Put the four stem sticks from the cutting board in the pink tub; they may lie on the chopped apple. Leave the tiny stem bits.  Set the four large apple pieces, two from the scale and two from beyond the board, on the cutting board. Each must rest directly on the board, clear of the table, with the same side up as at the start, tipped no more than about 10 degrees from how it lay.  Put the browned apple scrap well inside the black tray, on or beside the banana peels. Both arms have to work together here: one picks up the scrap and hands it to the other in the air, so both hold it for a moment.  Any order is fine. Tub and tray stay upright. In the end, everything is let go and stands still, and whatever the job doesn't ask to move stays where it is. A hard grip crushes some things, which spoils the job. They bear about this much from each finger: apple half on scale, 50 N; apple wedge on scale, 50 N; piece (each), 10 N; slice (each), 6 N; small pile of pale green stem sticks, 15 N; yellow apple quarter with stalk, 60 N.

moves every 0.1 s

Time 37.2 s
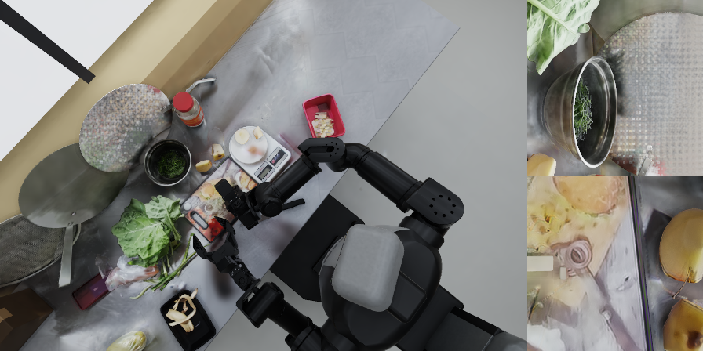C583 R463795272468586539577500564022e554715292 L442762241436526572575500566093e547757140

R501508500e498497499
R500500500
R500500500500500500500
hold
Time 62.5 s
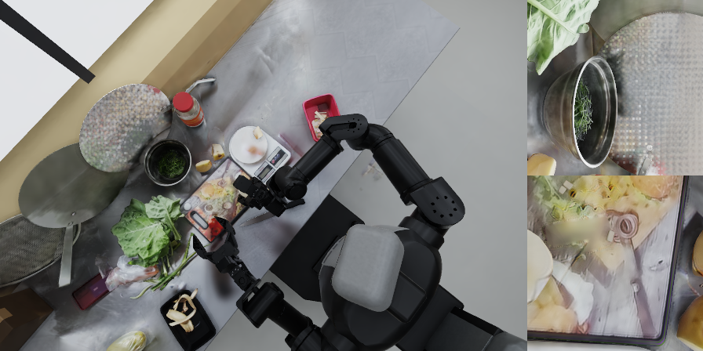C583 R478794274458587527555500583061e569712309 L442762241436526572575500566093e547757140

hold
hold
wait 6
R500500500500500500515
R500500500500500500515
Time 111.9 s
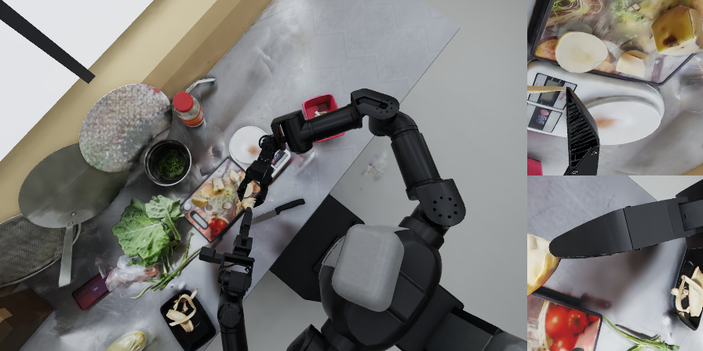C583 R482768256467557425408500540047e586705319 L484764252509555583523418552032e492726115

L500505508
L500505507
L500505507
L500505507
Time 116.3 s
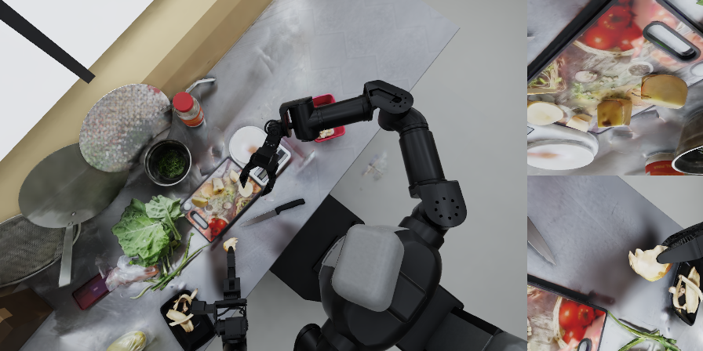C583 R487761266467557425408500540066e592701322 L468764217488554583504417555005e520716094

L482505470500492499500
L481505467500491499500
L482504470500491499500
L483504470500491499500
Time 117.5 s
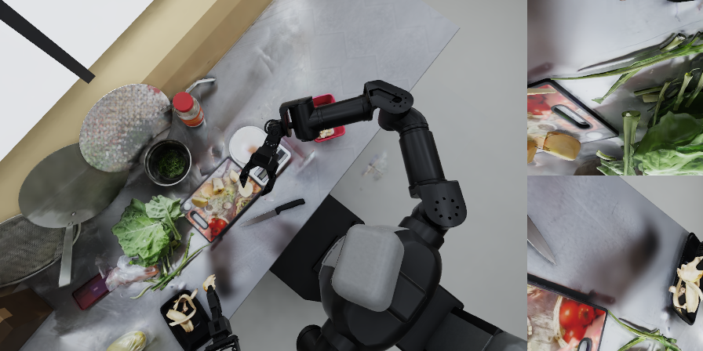C583 R487761266467557425408500540066e592701322 L450769182465555576482417552005e540714091

L484504469500492499500
L483505467500492499500
L483505469500493499500
L484506470500493499500
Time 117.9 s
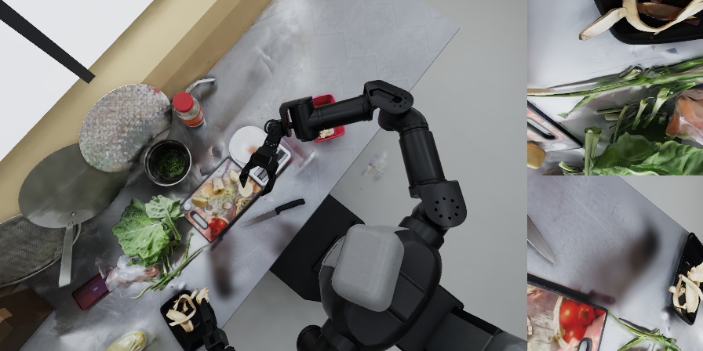C583 R487761266467557425408500540066e592701322 L444771170458555572476417550005e542714091

L483506467500492499500
L485506469500492499500
L485508469500491499500
L483509468500490499500
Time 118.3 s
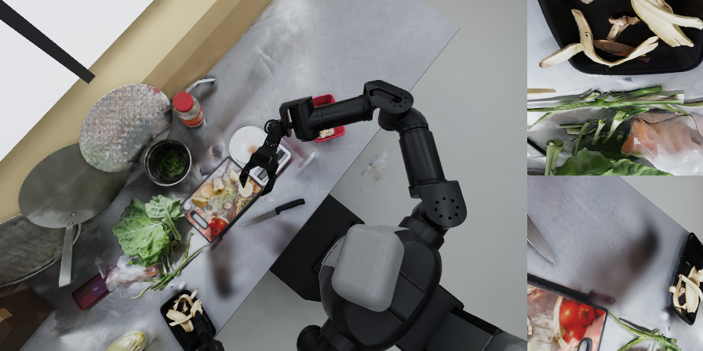C583 R487761266467557425408500540066e592701322 L438774158451556567469417547005e543713091

L484508470500491499500
L484509471501491499500
L484510471501491499500
L486511473500491498500
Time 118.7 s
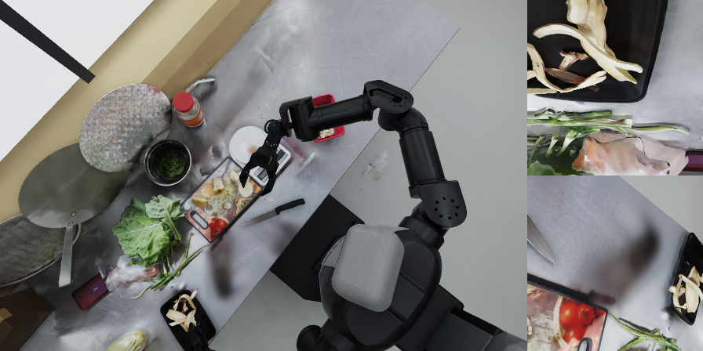C583 R487761266467557425408500540066e592701322 L432777147445557561463418543005e544714091

L492507484500495499500
L496510491500497500500
L497514493
L497515493500498499500
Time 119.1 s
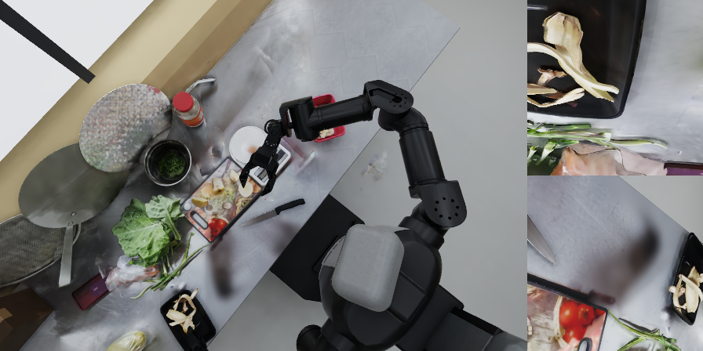C583 R487761266467557425408500540066e592701322 L430781143442557559460418541005e543715092

L497512494
L497509496
L498507496500499500500e500507503
L498506497e501507503
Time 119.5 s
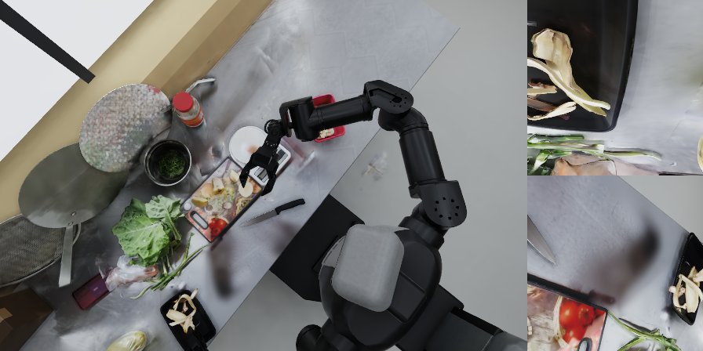C583 R487761266467557425408500540066e592701322 L429784142442557558460418541005e542717092

L498506496
L499506496
L499506497500499500500
L498505498
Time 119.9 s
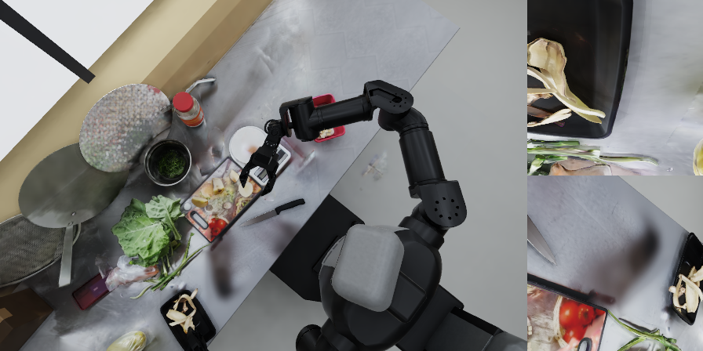C583 R487761266467557425408500540066e592701322 L429786141442557558459418540005e542718093

L499503498
L499502498
hold
hold
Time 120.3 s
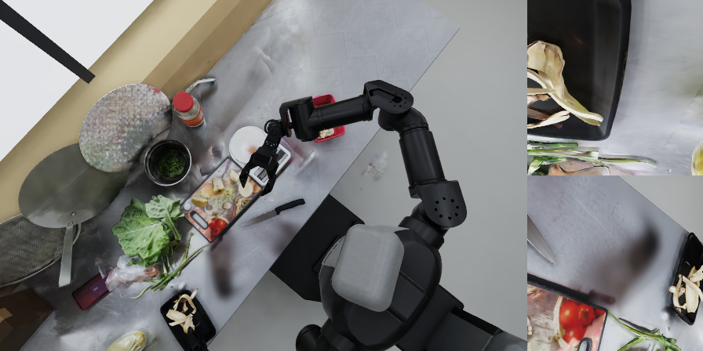C583 R487761266467557425408500540066e592701322 L429787141442557558459418540005e542718093

hold
hold
hold
hold
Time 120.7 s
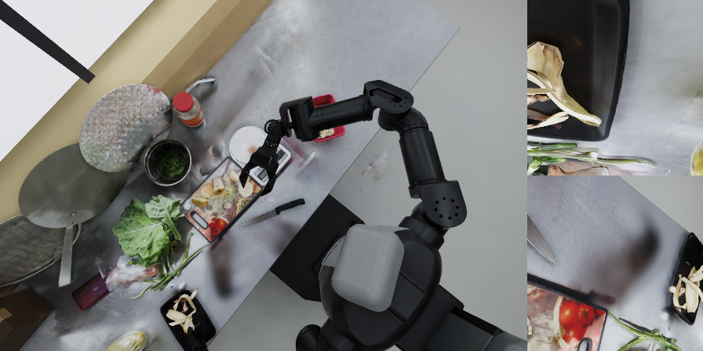C583 R487761266467557425408500540066e592701322 L429787140442557558459418540005e542718093

hold
hold
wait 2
L500500500500500500520
L500500500500500500520
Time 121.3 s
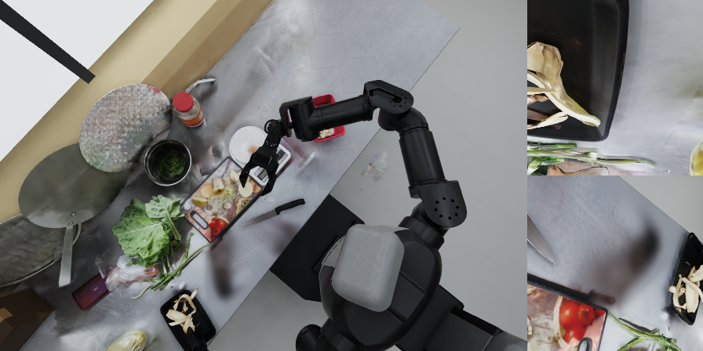C583 R487761266467557425408500540066e592701322 L429787140441557558459418540014e541718093

L500500500500500500516
L500500500500500500506
hold
hold
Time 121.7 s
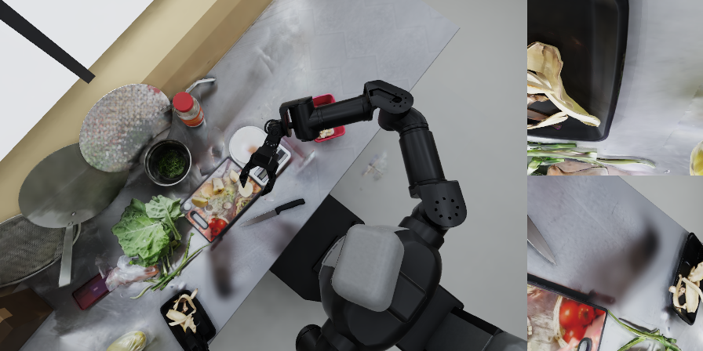C583 R487761266467557425408500540066e592701322 L429787140441557558459418540024e542718093

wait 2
L505495495
L510490490
L516479484
L519471481
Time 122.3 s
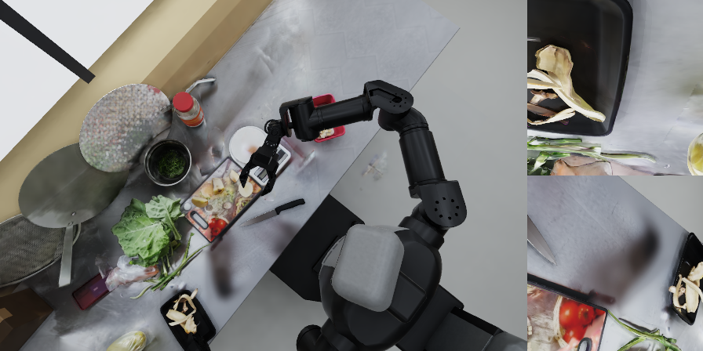C583 R487761266467557425408500540066e592701322 L433782136442557558459418540024e546715092

L515462484
L510457489
L505472496
L502491498
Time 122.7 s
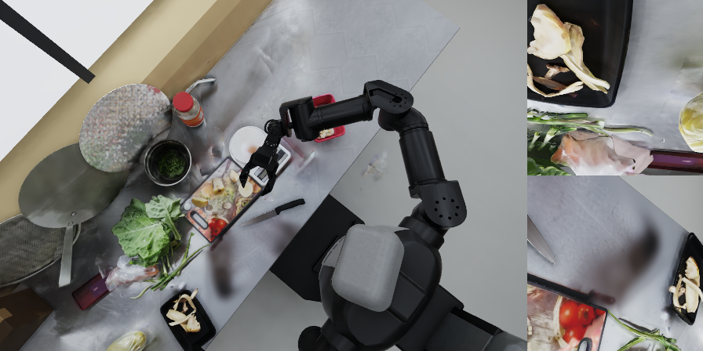C583 R487761266467557425408500540066e592701322 L436769132441557557459418540024e551708090

L502499500
hold
hold
hold
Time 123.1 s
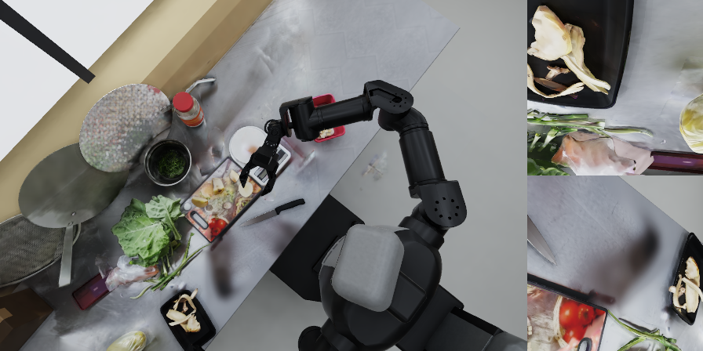C583 R487761266467557425408500540066e592701322 L437769132441557557459418540024e551708090

hold
hold
hold
hold
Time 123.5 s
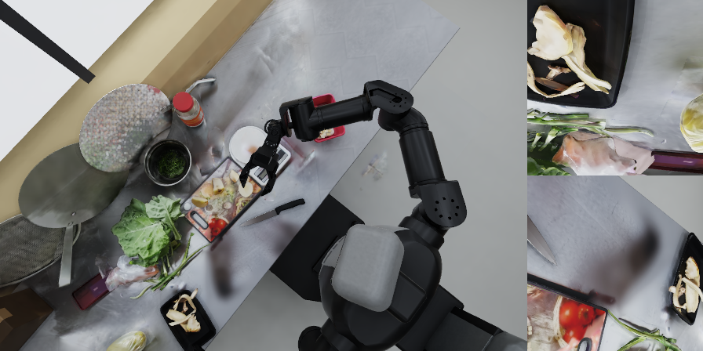C583 R487761266467557425408500540066e592701322 L437769132441557558459418540024e551708090

hold
hold
hold
hold
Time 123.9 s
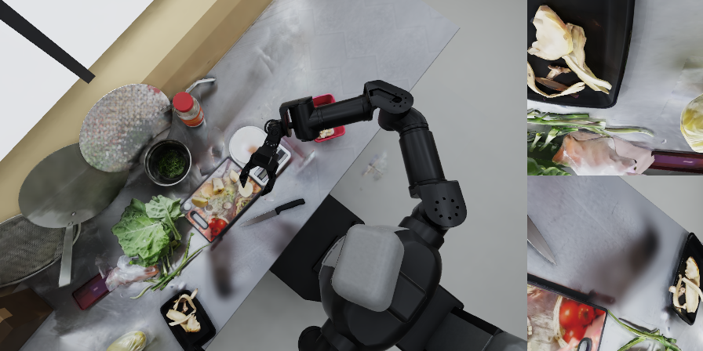C583 R487761266467557425408500540066e592701322 L437769132441557558459418540024e551708090

done
